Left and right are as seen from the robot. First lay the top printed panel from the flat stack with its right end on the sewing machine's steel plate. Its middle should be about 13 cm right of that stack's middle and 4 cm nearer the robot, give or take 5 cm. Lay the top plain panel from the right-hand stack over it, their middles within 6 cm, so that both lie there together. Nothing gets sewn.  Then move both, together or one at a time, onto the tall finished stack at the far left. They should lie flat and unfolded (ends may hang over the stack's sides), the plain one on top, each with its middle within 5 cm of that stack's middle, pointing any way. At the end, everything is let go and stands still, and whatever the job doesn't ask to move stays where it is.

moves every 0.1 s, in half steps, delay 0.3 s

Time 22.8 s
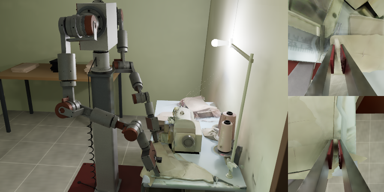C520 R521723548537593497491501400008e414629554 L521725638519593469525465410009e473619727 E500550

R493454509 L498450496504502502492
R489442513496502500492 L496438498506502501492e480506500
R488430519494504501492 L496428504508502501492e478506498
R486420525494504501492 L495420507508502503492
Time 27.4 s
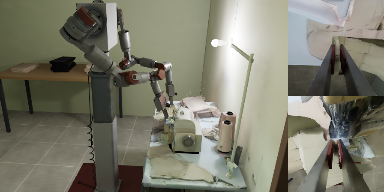C520 R542696671535593491474500403008e469611611 L556702743511598485508484402009e475622792 E500550

L499544494506500501492
L502536496506500499492
L502530500
R500502498 L500524498504500500492
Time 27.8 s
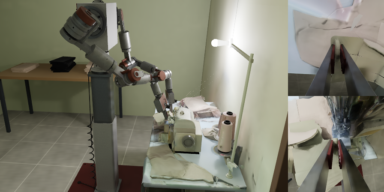C520 R542698671536593491474500403008e471610610 L556715740511599491509491401009e477623785 E500550

L500516500
L502510498
L502506500
hold
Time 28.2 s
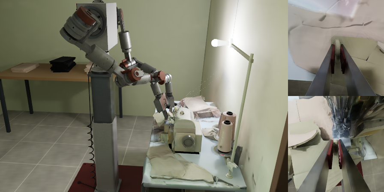C520 R542698671536593491474500403008e472610610 L556721740511599495509494401009e478624782 E500550

hold
hold
R500498500 L500488502
L500478504498502500492
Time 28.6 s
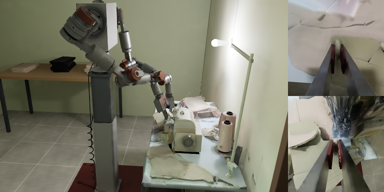C520 R542698671536593491474500403008e472610610 L556722740511599495509494401009e478623781 E500550

R500494500 L501456506494500501492
R500490500 L499438514492500501492
R500484500 L502424518490500499492
R500480500e488506503 L500418524490500499492
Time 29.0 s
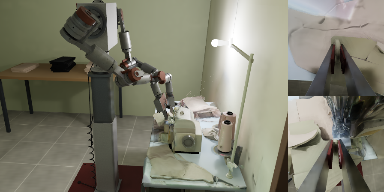C520 R542698671536593491474500403008e472610610 L557718740511599494508493401009e478623783 E500550

R500474498e488506501 L503422534492500499492
R500470500 L504424540494500499492
R500468500 L504434542
R500466500 L504440544
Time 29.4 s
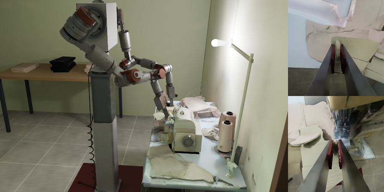C520 R542694671536593491474501403008e471610610 L557701744512598487507486401009e476622792 E500550

R500472500 L503454536498500500492
R502476498 L503466528
R500486498 L502478518e498498504
R500492500 L503488510e498502498
